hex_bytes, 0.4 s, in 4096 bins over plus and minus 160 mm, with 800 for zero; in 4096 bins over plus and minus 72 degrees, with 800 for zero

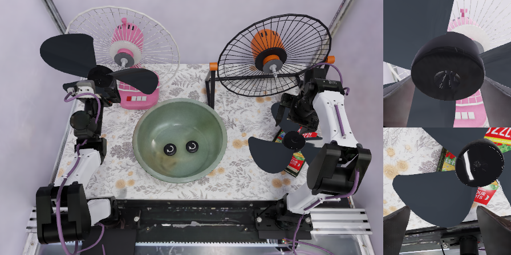R 353 797 470, -1 97 24, 94 9 -33, 87. L -311 654 566, 1 -30 95, 100 -1 -2, 84. Camera 966, -1 86 51, 100 1 0

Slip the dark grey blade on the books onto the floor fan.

7B38B59897707ED8180007687E47DE8147C5807811
